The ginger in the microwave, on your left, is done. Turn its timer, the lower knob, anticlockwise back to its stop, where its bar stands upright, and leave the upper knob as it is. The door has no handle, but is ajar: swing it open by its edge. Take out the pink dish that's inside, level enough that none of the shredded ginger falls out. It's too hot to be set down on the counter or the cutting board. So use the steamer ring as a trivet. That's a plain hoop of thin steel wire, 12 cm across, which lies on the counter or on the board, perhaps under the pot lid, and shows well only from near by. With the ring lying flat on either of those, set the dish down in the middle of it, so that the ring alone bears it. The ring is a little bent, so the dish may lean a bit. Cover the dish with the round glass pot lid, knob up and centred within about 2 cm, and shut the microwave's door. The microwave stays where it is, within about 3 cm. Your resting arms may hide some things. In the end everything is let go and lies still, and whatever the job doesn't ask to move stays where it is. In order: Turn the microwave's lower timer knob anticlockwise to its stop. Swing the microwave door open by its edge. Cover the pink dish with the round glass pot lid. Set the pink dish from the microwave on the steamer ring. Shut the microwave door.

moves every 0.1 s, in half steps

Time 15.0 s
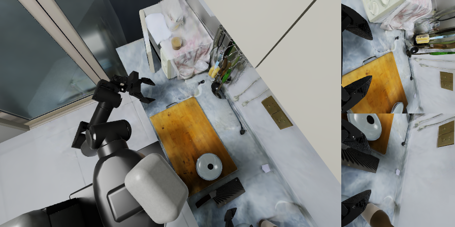C572 R596731194562558552565498424093e484722154 L486731357582557504505500400092e402713279

L498504510513504501500
L495508520527508504500
L489518528539512507491
L486522533547516509491e458466491
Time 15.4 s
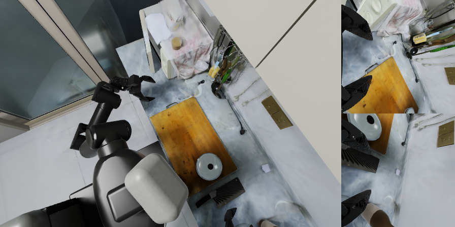C572 R596731194562558552565498424093e484722154 L486731362581557512497524403089e400711277

L484524539551518509487e450458499
L480528537552520511491
L482530538554518512489
L484528539555518510492e470470517
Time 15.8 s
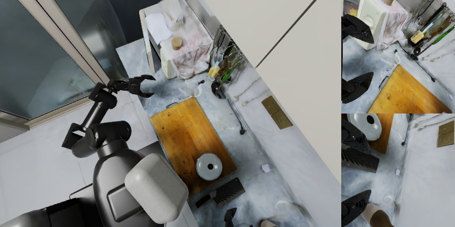C572 R596731194562558552565498424093e484722154 L483735370580556523484556418077e394707277

L486526540556520509488e467466529
L481530540554520512491
L481528540552520511488
L484522543555518510492
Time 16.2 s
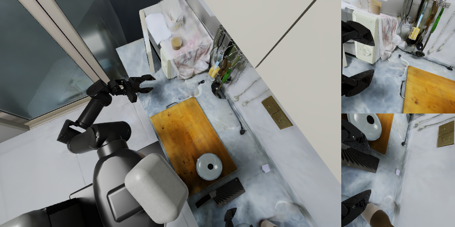C572 R596731194562558552565498424093e484722154 L481739379580548534468584456063e390702284

L485518546556518509489e497494534
L488518545557518507492e498494537
L484520543555520510489
L484520543553520509492
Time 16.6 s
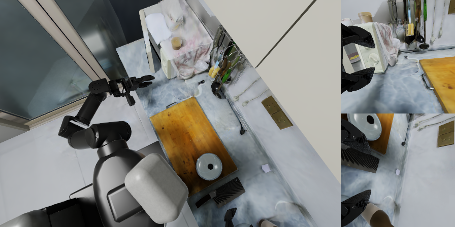C572 R596731194562558552565498424093e484722154 L478743388583537541460591499051e391702290

L487514547556518509488
L488516545557518507492
L492514540555518506489
L493518539551518509492
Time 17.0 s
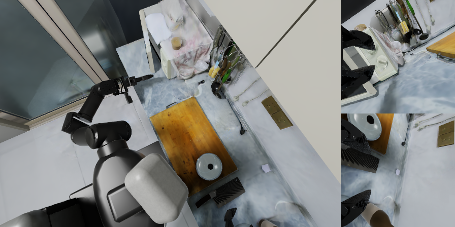C572 R596731194562558552565498424093e484722154 L475745396587526543458583537041e392703295

L494516531541514506492
L497514525531510504495
L499510513516506503500
L500504504
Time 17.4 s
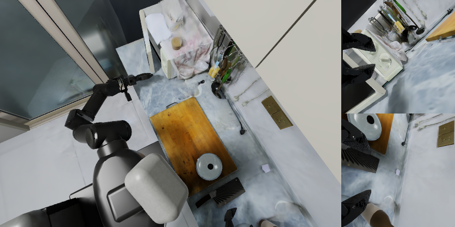C572 R596731194562558552565498424093e484722154 L474748401589519541459570558033e395704299

hold
hold
hold
L522508510
L543516520
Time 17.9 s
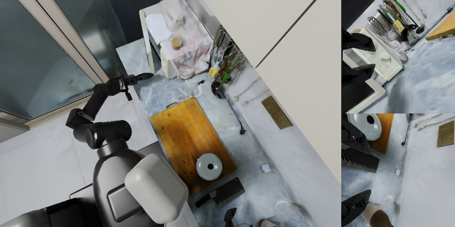C572 R596731194562558552565498424093e484722154 L477749402589520541458570558033e396704301

L568520530502502501500
L578524537503502504500
L571518531
L559512525502502501500
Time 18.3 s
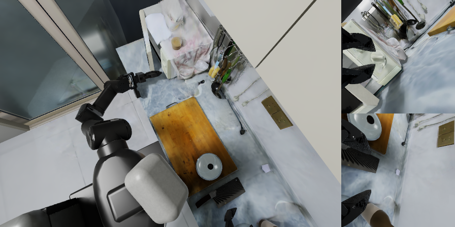C572 R596731194562558552565498424093e484722154 L489753408589521540457568559033e404707308

L542510520
L534508516
L519504507500500500474
L508500502500500500474
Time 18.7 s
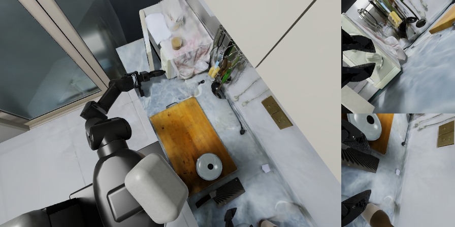C572 R596731194562558552565498424093e484722154 L495755411589521540458568560027e408709312

L502500501500500500481
L499502502500500500495
hold
hold
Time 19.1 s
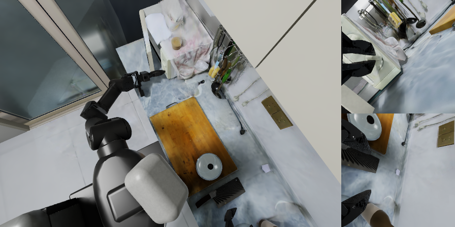C572 R596731194562558552565498424093e484722154 L496754411590520539458568560011e408709312

hold
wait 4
L499500502491494491490
L498500504480490482490
L498500504470482470490
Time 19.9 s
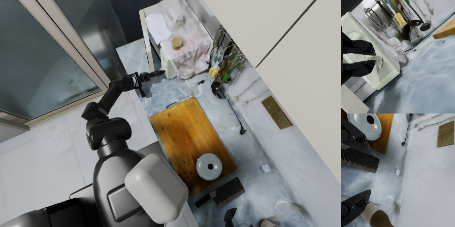C572 R596731194562558552565498424093e484722154 L496754411589516542462577551011e410710310

L497498505463474465490
L497498507460470463490
L497498507460468463490
L497498507459466465490
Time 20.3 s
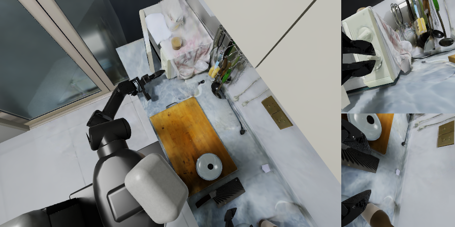C572 R596731194562558552565498424093e484722154 L495754411582508556478596519011e415717303

L496498509456468466490
L496500509452476466490e522518468
L496500509450484465490e513508486
L497502507449490467490
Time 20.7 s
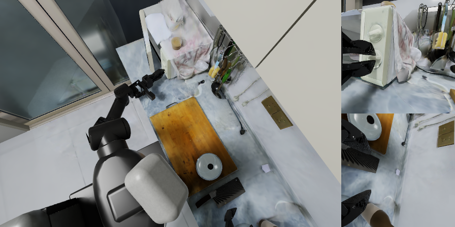C572 R596731194562558552565498424093e484722154 L495754412576511564502598481011e420721296

L497502507448490465490
L497502507448490465490
L497502507448490465490e511506492
L497502507447492466490e502502492
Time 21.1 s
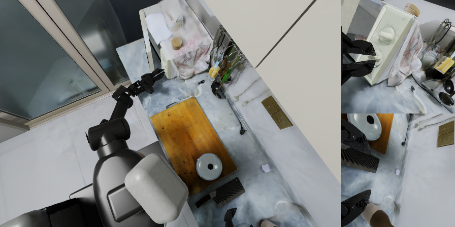C572 R596731194562558552565498424093e484722154 L495754412576516563528580447011e424723294

L497502505446494468490
L497502505446494470490
L497502505445494467490
L497502505446496468490e492496507
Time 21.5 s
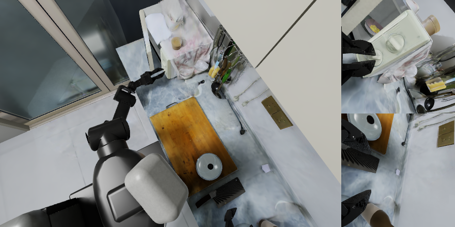C572 R596731194562558552565498424093e484722154 L495755412579522557544544422011e427724293

L497502505447496471490e482492516
L498504504457498480490
L498502504466498482490
L498502504470498484490
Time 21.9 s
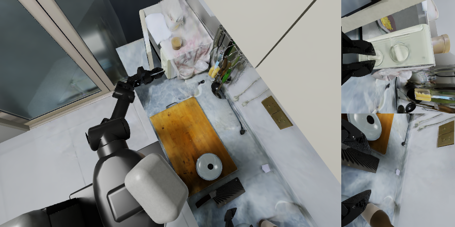C572 R596731194562558552565498424093e484722154 L495755412583525551549511414011e425723296

L498502504471498486490e485492517
L498502504471498486490e480488519
L498504504474498490490
L498502504486498493490
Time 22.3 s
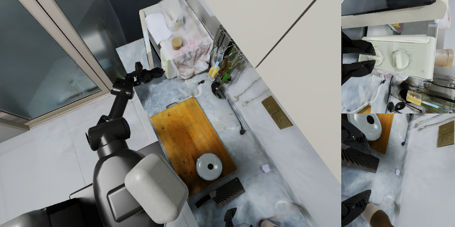C572 R596731194562558552565498424093e484722154 L495755412585527546550491414012e423721299

L498502504
L498502504
L498502504
L498502504
hold
L498502504
hold
L498502504
L498502504
L498502504
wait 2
L498502504500498500514
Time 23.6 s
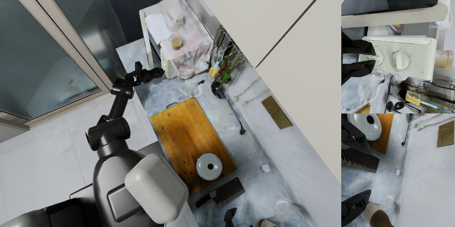C572 R596731194562558552565498424093e484722154 L495755412585526546550489414012e423721299

L498502504500498500513
L498500504500498500511
L500498500500500500505
hold
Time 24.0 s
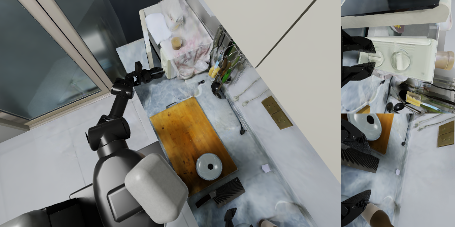C572 R596731194562558552565498424093e484722154 L495756413585527546550489414024e423721298

hold
hold
L473494487499496502500
L448488473501492503500
L433484473503470508508
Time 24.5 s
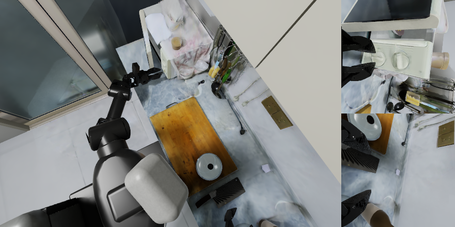C572 R596731194562558552565498424093e484722153 L488754410581528552556491418025e420721292

L433478477505448513508
Re500494482 L442470482507442512515e489502393
Re500494480 L447470491506440510511e461484428
R500500496 L460488514503444508519
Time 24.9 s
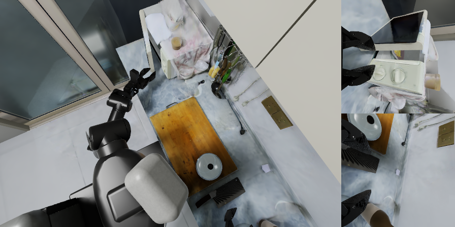C572 R596731194562559552565498424093e484721152 L474749410548531582587500450040e418722276

L475498535500450504514
L485496555500454500517e545518532
L492494560499460497511e544516547
Re500492480 L500498555499478497507
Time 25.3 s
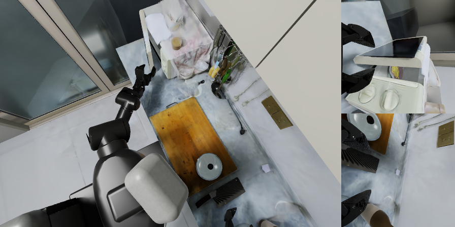C572 R596731195562558553566499424093e484721151 L469749421520532593598500479058e425724281

Re500492480 L508498548501490498500
R501500494 L499500544
L497498543e475488552
L481498535e456482546
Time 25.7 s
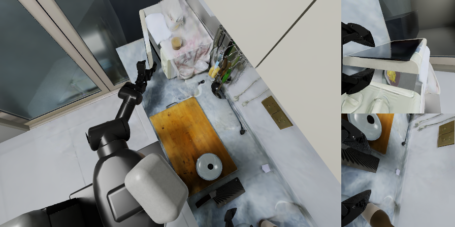C572 R596731194562559552565498424093e483720149 L469748429517531594598499483059e426724288

L466502526
R485506517500498500500 L440506509499498502500
R468512536500496500500e473488487 L420502500
R447520561499488502492e457484484 L394500494499494502500e434476485
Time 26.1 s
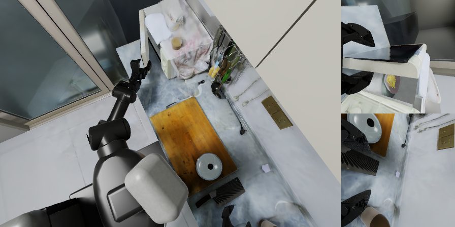C572 R592733199561558553567498426092e480719149 L458749431517531594599499483060e418721290

R434526570499484502492 L381500495499494502500e428470484
R426534582499478502488 L369500505500494504500
R420540586500476504491 L366500512501494503500
R420544586499470506489 L368500522501494503500
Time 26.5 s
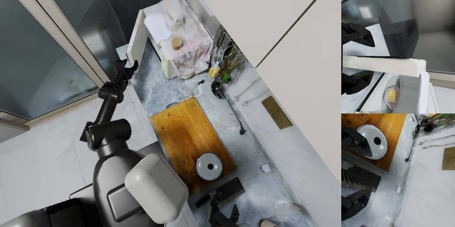C572 R579739214552559562577498437080e472715145 L434749432514531594599499486060e408716288

R419546588498464504492e500470443 L369500529501494503500
R425550580498462504490e521472437 L385500534499494502500e463470527
R425552571497462505493 L397500536499494502500e469472534
R442542557497466505492 L418500534
